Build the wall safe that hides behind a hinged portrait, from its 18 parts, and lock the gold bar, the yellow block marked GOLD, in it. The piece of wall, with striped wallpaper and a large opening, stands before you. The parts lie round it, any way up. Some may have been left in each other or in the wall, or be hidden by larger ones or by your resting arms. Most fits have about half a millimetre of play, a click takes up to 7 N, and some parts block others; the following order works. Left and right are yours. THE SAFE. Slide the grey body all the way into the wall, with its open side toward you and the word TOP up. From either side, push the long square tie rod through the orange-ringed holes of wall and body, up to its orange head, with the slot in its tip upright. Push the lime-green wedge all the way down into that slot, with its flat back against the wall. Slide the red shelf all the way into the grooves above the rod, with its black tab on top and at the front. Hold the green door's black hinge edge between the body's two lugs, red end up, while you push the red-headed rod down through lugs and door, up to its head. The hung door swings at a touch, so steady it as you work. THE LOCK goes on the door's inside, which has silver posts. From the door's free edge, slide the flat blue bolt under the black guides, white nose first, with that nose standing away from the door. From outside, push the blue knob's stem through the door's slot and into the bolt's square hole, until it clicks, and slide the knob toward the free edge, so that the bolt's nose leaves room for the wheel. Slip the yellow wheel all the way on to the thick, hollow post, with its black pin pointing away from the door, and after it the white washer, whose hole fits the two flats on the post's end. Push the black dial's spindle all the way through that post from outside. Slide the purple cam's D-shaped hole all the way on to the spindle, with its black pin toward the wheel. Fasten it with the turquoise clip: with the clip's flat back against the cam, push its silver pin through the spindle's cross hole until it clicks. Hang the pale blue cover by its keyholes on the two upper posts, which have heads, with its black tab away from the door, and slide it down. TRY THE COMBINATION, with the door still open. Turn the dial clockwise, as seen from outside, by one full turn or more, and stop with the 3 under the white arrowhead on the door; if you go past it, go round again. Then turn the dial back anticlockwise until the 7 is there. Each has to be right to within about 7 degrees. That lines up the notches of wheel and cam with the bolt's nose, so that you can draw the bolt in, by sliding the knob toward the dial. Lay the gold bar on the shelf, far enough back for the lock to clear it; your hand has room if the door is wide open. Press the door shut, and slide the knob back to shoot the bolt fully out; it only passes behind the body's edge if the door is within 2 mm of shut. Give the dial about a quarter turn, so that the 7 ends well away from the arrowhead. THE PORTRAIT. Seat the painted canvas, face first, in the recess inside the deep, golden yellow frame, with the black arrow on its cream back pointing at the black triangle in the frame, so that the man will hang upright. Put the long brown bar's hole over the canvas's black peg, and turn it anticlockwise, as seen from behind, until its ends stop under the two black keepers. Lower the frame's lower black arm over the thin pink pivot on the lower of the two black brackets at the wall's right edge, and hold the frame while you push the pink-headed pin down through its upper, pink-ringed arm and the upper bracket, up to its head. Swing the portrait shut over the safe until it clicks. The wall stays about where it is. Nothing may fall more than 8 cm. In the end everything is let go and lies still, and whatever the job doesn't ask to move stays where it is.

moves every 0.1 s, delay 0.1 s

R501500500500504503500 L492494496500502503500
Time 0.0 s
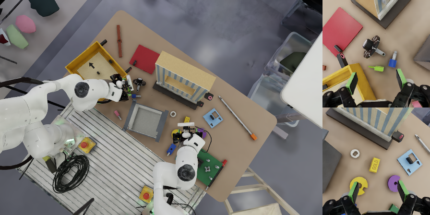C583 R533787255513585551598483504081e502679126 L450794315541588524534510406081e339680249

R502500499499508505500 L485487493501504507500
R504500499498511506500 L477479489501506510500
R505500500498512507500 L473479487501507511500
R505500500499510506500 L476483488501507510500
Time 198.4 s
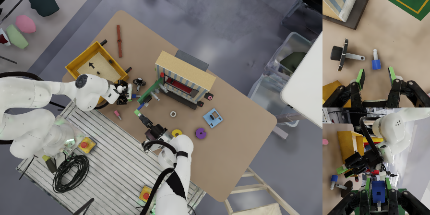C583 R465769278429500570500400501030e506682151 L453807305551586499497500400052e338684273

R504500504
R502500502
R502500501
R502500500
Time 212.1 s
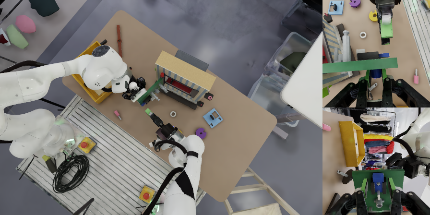C583 R478769279430501571500400500044e509682152 L472769296537586465430502429022e342683271

hold
hold
hold
hold
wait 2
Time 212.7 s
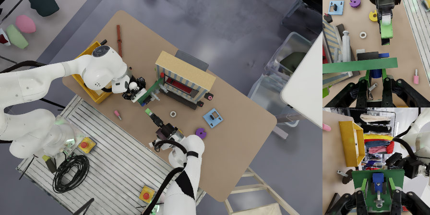C583 R478769279430501571500400500044e509682152 L472769295537586465430502429022e342683271

hold
hold
R511500492 L500500500500500500514
R521500484 L500500500500500500514
R529499478 L499497502500500500514
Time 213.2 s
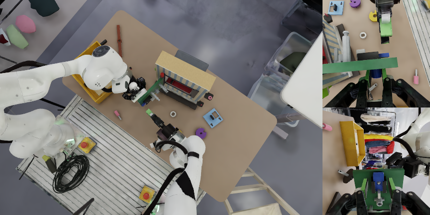C583 R481769277430501571499400501044e509682151 L472769295537586465430501429025e342683271

R527499478 L498494504500500500508
R526500480 L496492504
R527500479 L493488506
R528500479 L492484507
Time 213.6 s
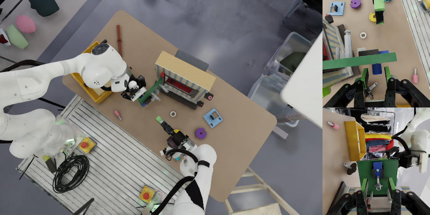C583 R493769268430501571500400500044e511681145 L471767296537586465430501429036e341683271

R527500479 L491482508
R527500480 L495482503
R527500479 L499481500
R527499479 L501479498
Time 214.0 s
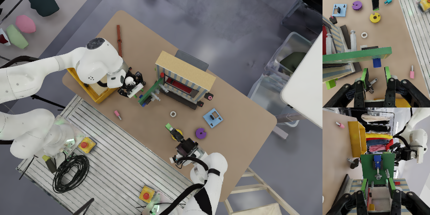C583 R505769260430501571500400500044e513680142 L469760298537586464430501429036e337684272

R527499479 L502474497501498501500
R527500480 L504469494501497502500
R527500480 L505467493501498502500
R527500480 L508471492501495505540
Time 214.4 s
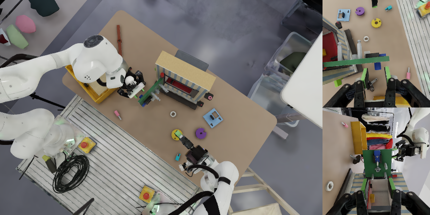C583 R517769251430500571500400500044e515680139 L471748296537586465431500427036e337683271

R528501480 L510474491501491507540
R528501481 L512474488502490508540
R529501481 L512477488502490507535
R528500481 L513481488502490507527
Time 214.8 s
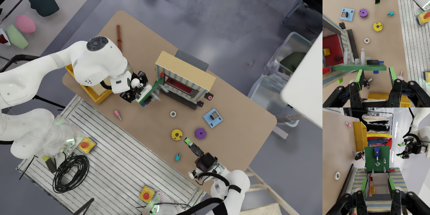C583 R528769242430500571500400500044e518680138 L476737290533590470441495420059e342682267

R528500481 L515483486501490507518
R528500481 L517489484502489507510
R529501481 L518493483502489507500
R529501480 L518497482502490506500
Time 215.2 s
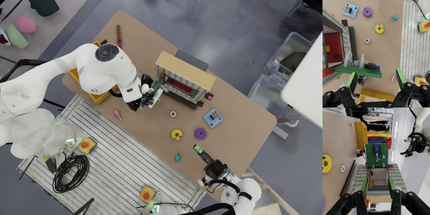C583 R540769233430500571500400500044e522681139 L483731283527593476454491412081e351682262

R528501480 L520503483502490506500
R528501481 L520508481502489506500
R529501481 L520513481502489506500
R517501490 L520516481502490505500
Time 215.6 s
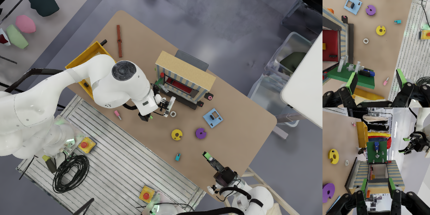C583 R552769224430500571500400501044e526682140 L491733275522596482469490405081e361683256

R505501498 L519519484502491504500
R497501503 L518521485502491503500
R500501502 L518523485502491503500
L516525486502492503500
